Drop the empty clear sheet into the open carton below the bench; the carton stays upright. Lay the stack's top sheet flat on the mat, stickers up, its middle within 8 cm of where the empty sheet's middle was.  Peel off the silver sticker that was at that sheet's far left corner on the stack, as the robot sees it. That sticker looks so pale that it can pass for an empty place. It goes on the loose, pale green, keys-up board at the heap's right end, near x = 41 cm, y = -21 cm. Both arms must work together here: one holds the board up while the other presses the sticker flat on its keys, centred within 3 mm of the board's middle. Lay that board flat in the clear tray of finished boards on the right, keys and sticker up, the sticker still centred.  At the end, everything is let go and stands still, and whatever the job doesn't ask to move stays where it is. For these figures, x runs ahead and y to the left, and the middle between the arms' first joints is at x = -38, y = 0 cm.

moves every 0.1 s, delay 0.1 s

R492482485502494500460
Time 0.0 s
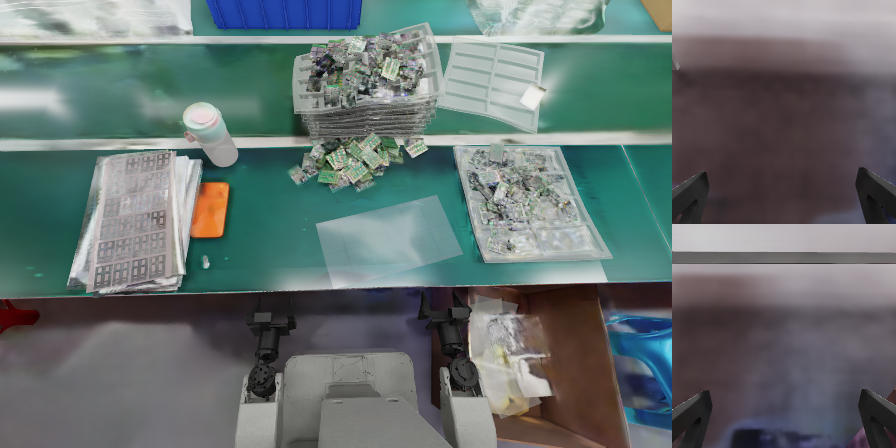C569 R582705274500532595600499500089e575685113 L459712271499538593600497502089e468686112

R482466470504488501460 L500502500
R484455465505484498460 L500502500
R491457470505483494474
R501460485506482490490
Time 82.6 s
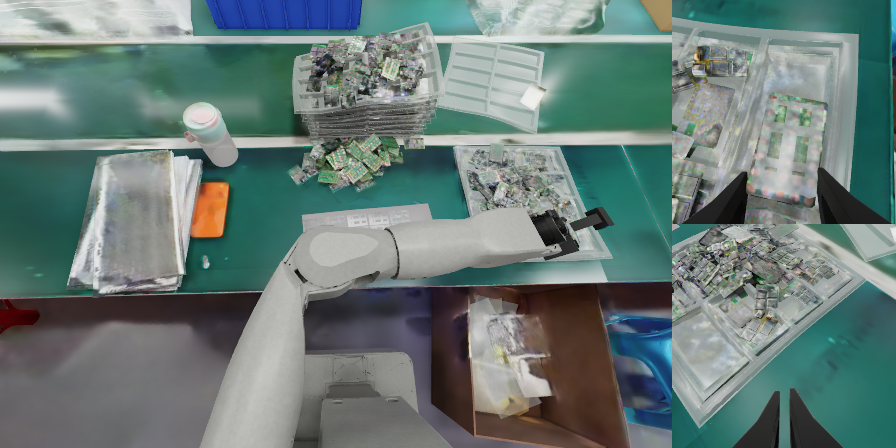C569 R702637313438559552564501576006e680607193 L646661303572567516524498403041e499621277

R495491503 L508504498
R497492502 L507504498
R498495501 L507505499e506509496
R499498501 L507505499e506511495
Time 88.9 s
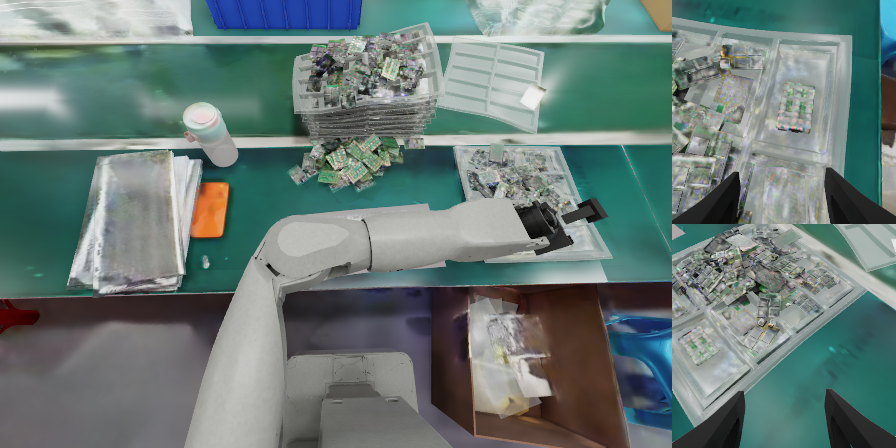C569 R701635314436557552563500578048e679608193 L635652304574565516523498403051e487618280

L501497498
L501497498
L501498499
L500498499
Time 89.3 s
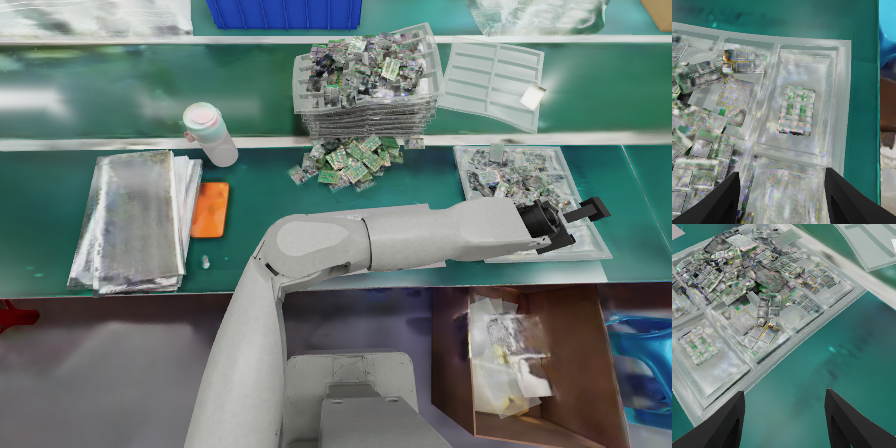C569 R701635314436557552563500578048e679608193 L635651304575565516523498403051e487617281

hold
hold
hold
hold
hold
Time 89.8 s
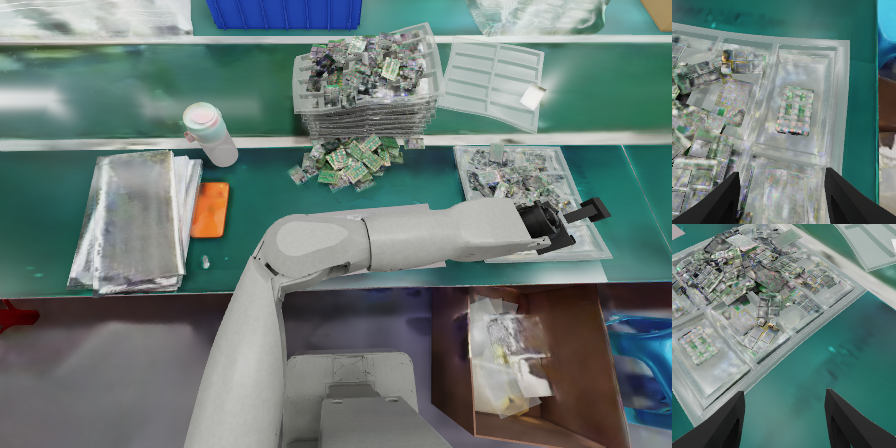C569 R701635314436557552563500578048e679608193 L635651304575564516523498403051e487617281

hold
hold
hold
hold
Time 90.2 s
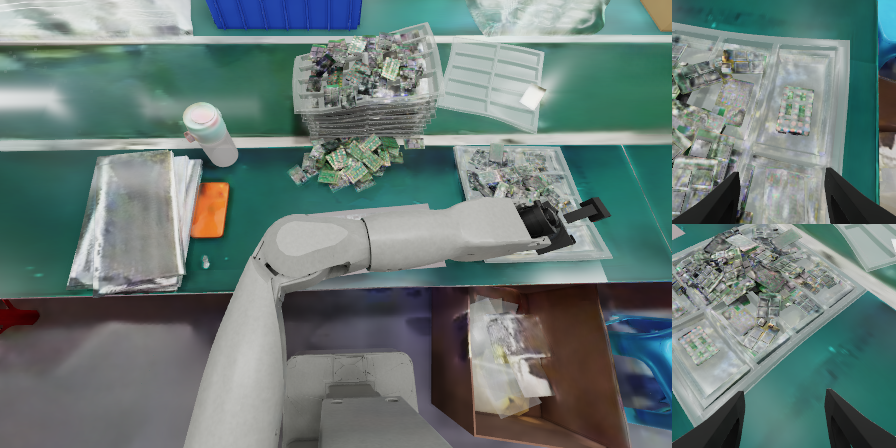C569 R701635314436557552563500578048e679608193 L635651304575564516523498403051e487617281

hold
hold
hold
hold
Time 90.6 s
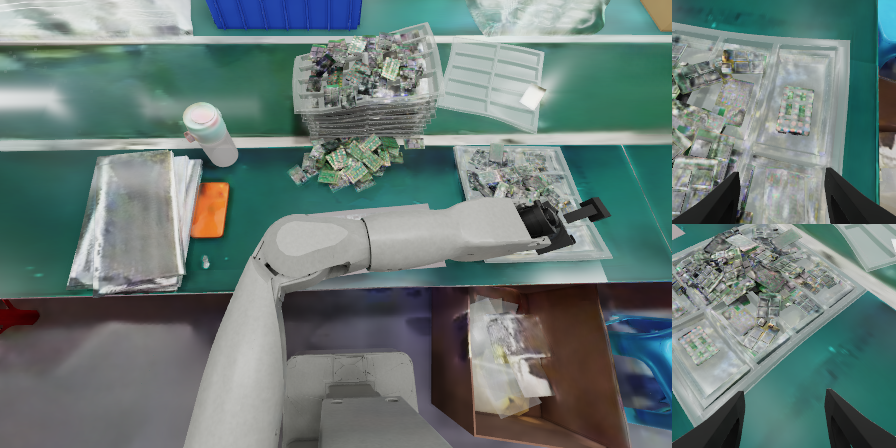C569 R701635314436557552563500578048e679608193 L635651304575564516523498403051e487617281

done
